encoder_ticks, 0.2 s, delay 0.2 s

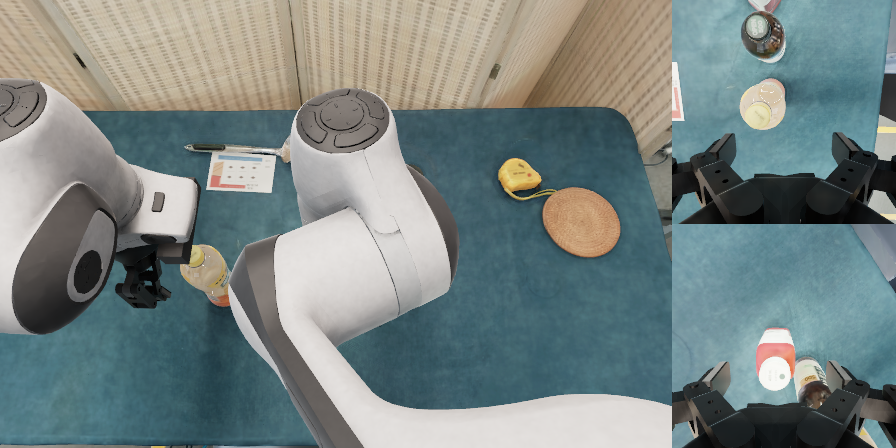R joints 0 -8 30 -134 5 126 110, 421 -6 248, -1 0 -100, -78 62 1, 85. L joints -2 -23 -1 -146 0 123 42, 408 230 275, 0 0 -100, -100 -1 0, 85. Camera 228 -9 839, 39 2 -92, 3 -100 -1
2043,1958,2390,528,2106,3484,3296,85,2028,1785,2036,390,2045,3444,2525,85

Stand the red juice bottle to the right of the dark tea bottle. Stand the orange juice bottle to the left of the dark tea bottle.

2043,1959,2390,530,2106,3485,3296,85,2028,1785,2036,391,2045,3440,2524,85
